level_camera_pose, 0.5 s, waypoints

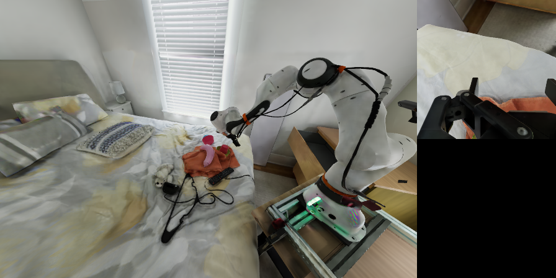R 249 552 791, 61 74 28, 17 22 -96, 89. Camera 693, 2 56 83, 100 -3 0
R562638448561574528517522404089

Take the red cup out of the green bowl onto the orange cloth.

R528639446559569541554504416088
